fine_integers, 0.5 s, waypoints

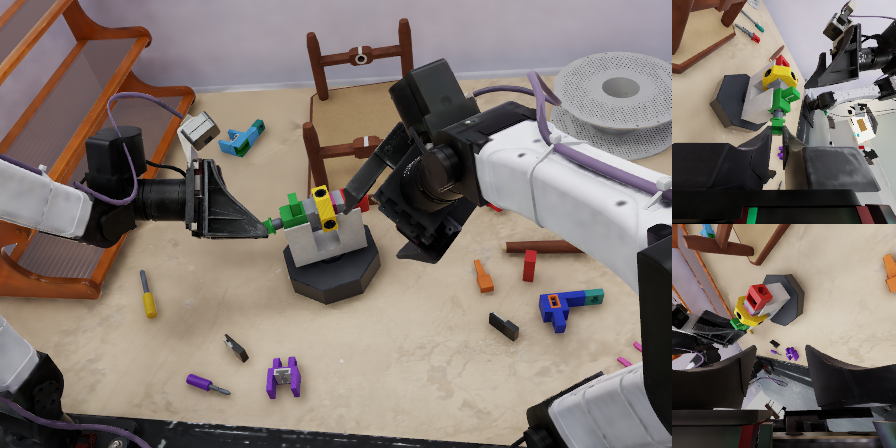R 237 -94 158, 47 42 -78, -32 -74 -60, 77. L 269 75 121, 17 -97 -19, -57 -25 78, 16. Camera -250 -196 701, 65 21 -73, 14 -98 -16
23738,-9379,15787,-24490,6266,-5003,7683,26913,7549,12076,17452,-4274,5980,1620

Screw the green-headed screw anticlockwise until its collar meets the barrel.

23735,-9381,15782,-24507,6264,-4993,7644,27172,7503,12630,16302,-551,2466,0
